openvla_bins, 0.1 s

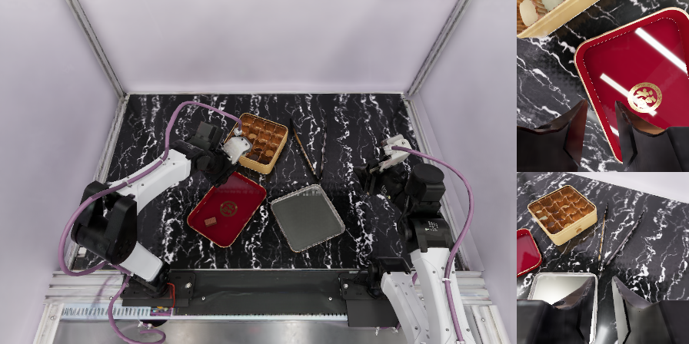R 264 -12 815, -41 -62 67, 91 -36 22, 22. L -113 11 974, 36 12 93, 61 72 -33, 32. Camera 938, 0 -52 -86

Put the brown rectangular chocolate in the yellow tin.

128 128 128 128 128 128 64 124 139 125 128 130 135 92
